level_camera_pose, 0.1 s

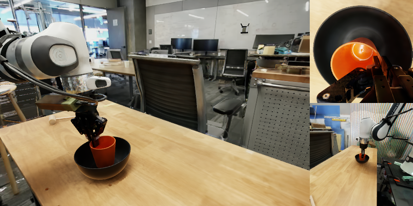R -194 301 477, 13 99 -6, -89 14 43, 6. Camera 389, 0 33 94, 100 0 0
R452575369513599494411514543006

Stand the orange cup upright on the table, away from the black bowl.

R448558373513599493410514542000
